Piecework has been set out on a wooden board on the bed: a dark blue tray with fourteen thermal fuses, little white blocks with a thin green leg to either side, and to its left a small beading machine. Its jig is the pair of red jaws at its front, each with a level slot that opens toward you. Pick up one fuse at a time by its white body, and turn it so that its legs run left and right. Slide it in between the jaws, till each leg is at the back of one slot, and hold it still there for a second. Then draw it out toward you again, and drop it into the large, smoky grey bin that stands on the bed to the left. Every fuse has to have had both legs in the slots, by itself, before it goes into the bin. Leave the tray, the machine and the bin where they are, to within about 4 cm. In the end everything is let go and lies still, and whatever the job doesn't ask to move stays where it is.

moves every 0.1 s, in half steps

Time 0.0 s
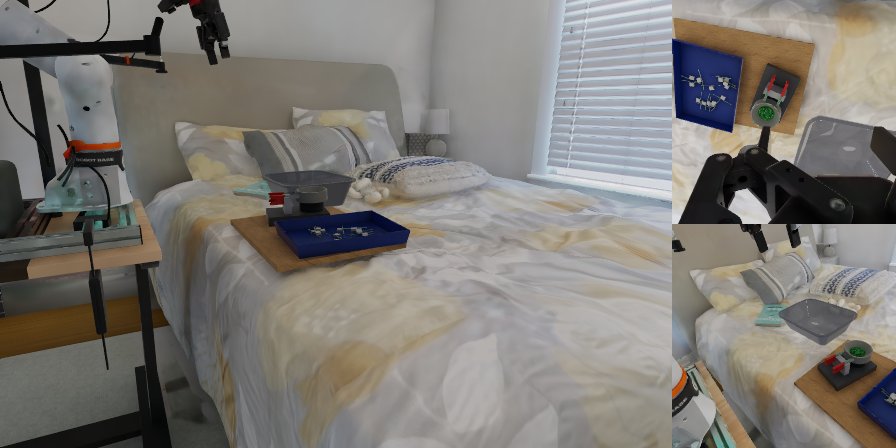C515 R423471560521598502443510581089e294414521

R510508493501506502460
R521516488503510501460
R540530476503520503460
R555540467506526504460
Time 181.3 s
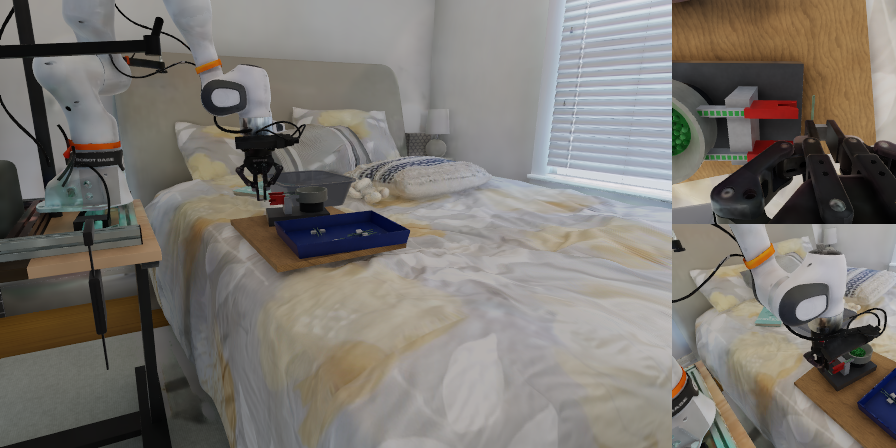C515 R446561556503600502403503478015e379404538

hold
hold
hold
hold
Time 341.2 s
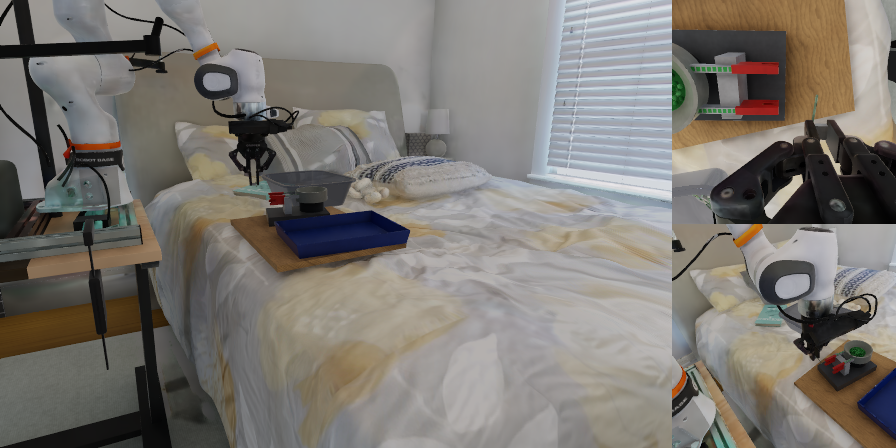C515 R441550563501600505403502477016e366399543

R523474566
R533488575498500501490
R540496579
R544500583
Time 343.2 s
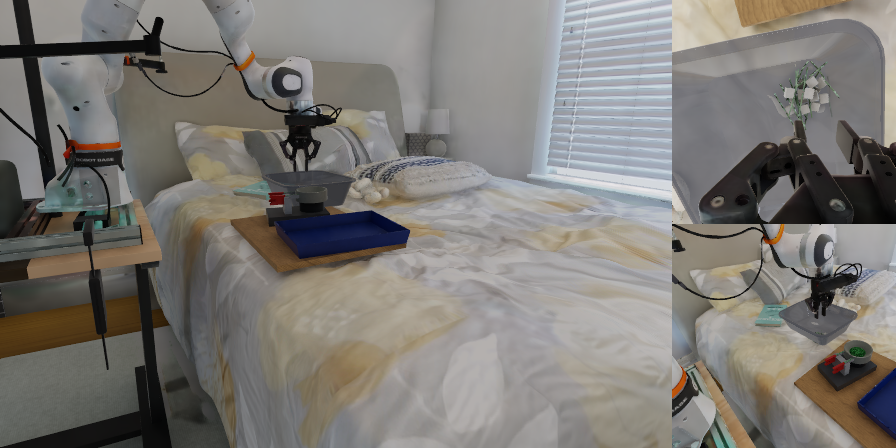C515 R469549619500600499403500477040e396417553

R496438480500500500510
R485420472
R475406468
R468408468
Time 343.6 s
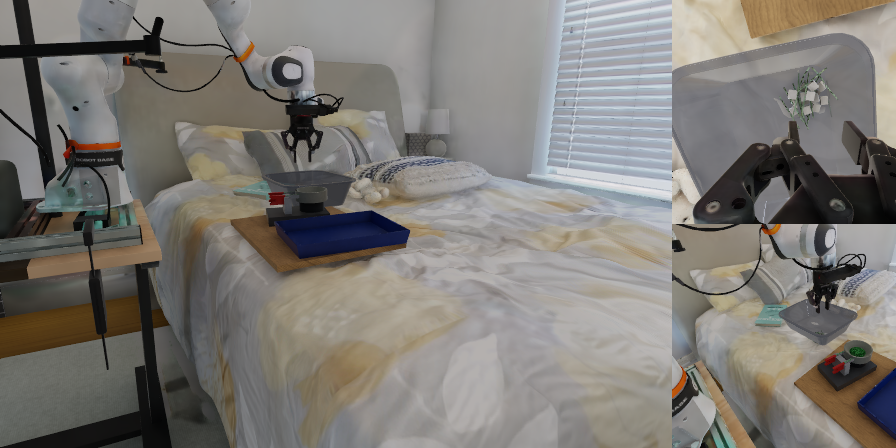C515 R471540616501600498402501478046e392413552

R463418466
R464444474
R468468482503498503500
R471486489504498505500
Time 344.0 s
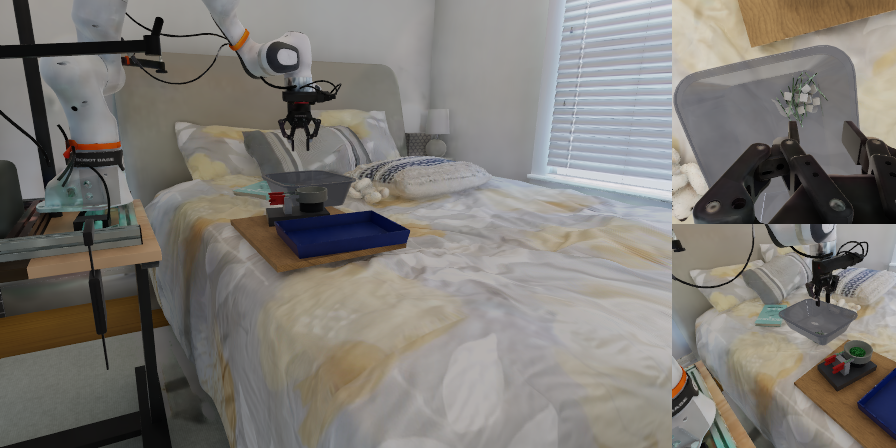C515 R469532614502600498402501479046e386409551

R473494493504496505500
R475496494504496505500
R478494495506496504500
R484492494
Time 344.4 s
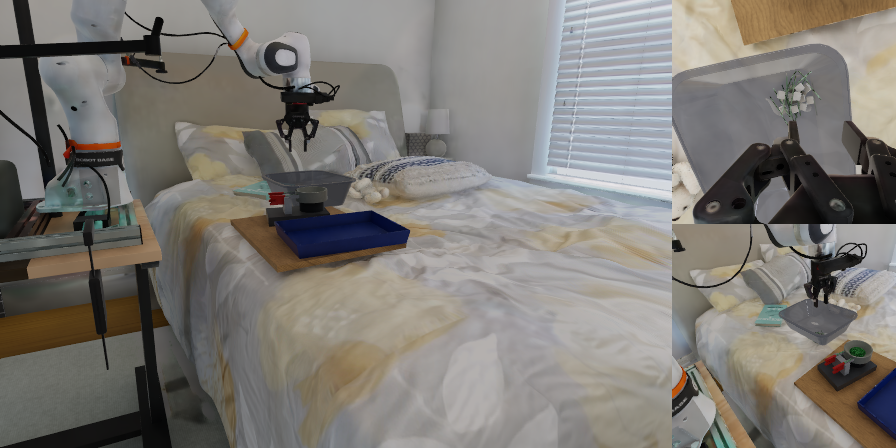C515 R467533613500600499403499478046e385408550

R491490495
R497492497
R499496503
R500500504
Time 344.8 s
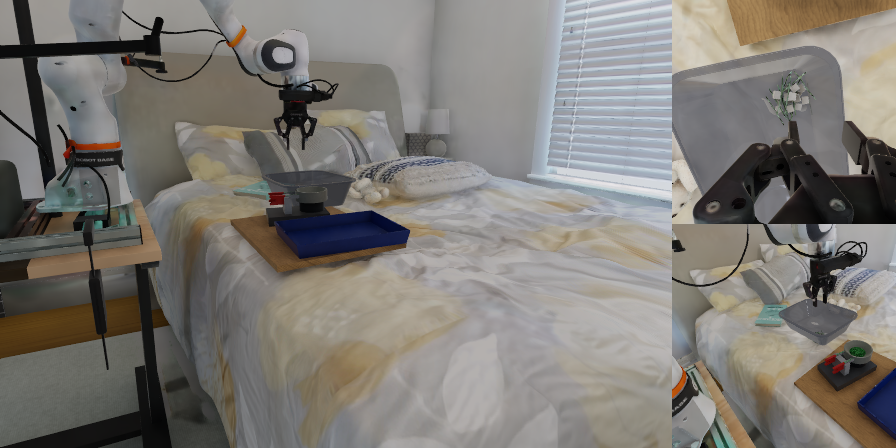C515 R466531612499600499403499477046e383407550

R502504505
R504504505
R505504502
R505502502
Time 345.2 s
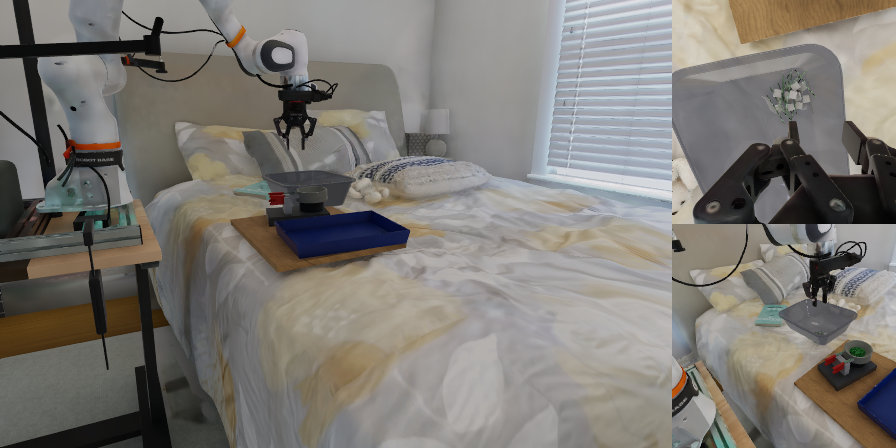C515 R466531612500600500403500477046e383407550

R505502502
R503502501
R503502501
R503504501
R503502501
R503502501
R503502501
R503502501
R503502503
R503502503
R503502503
R503500503
hold
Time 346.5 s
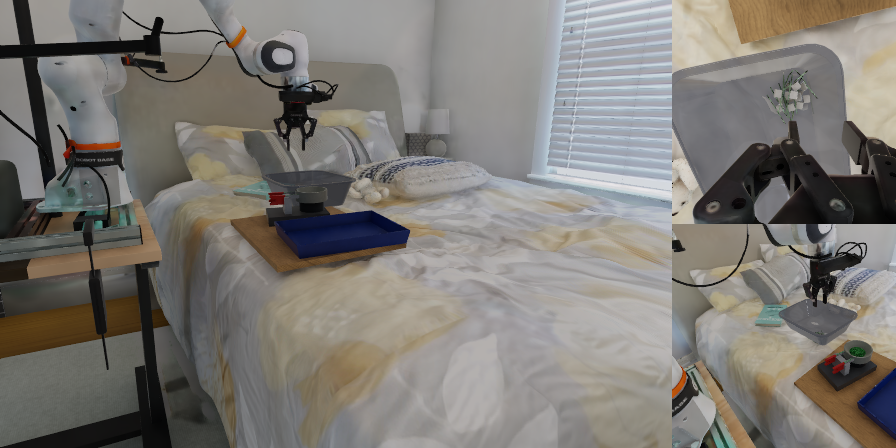C515 R466532612500600500403500477046e384407550

hold
hold
hold
hold
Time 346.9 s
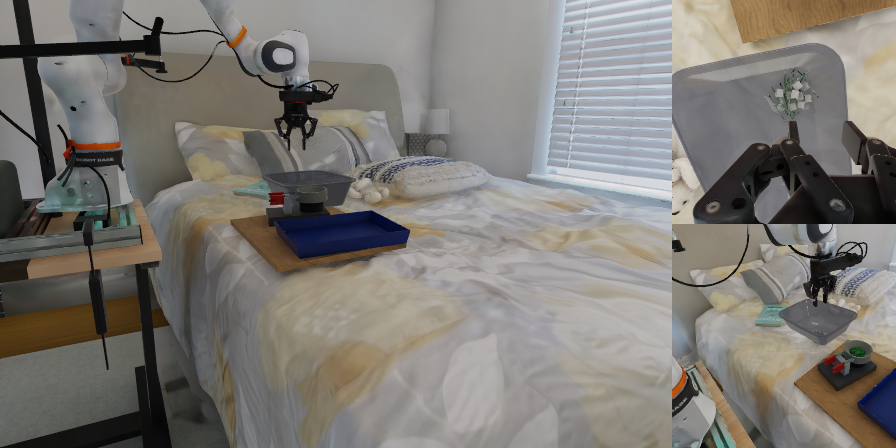C515 R466532613500600501403500477046e384407550

hold
hold
hold
hold
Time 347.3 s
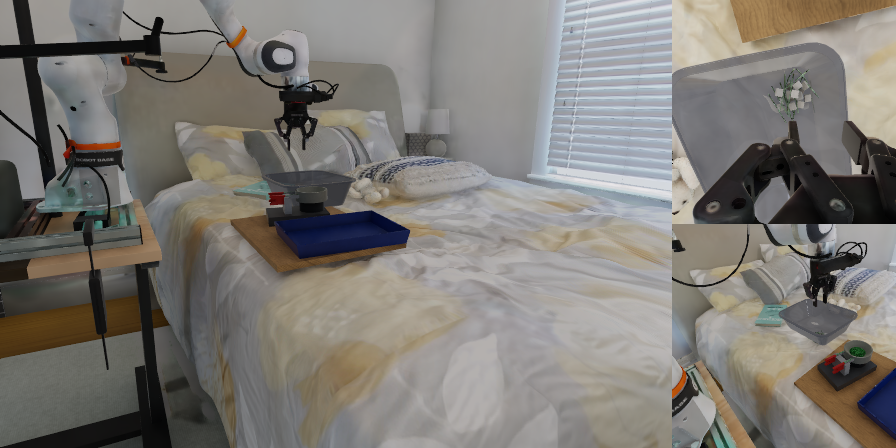C515 R466532613500600501403500477046e384407550

hold
hold
hold
hold
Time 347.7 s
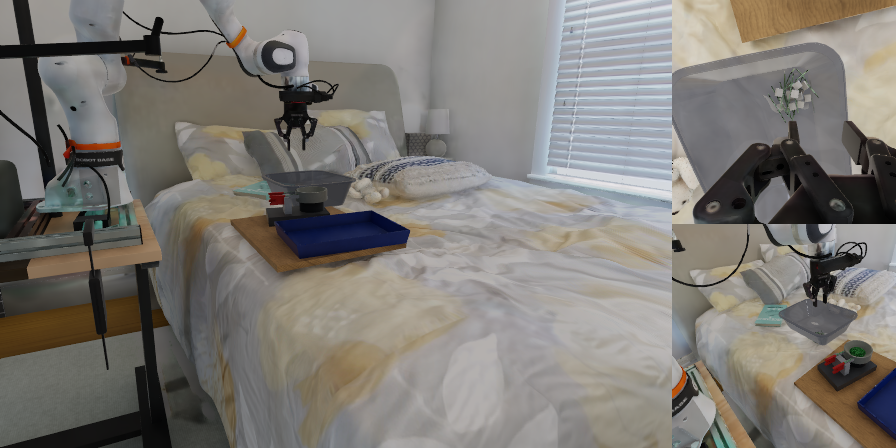C515 R466532613500600500403500477046e384407550

hold
hold
hold
hold
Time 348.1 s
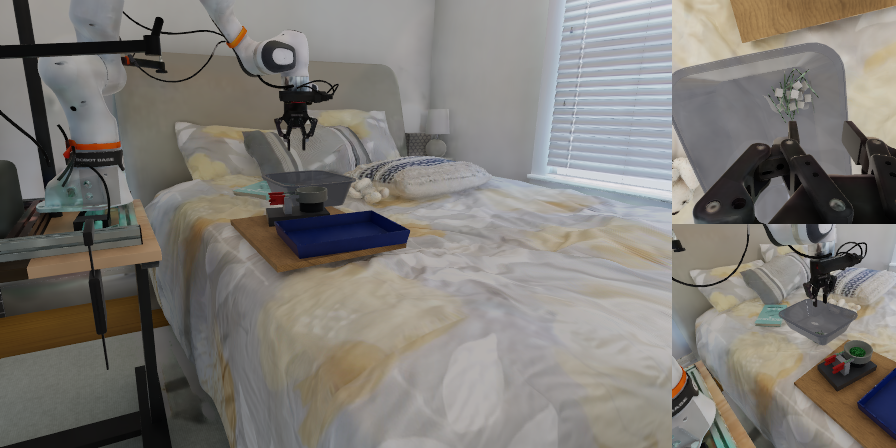C515 R466532613500600500403500477046e384407550

done
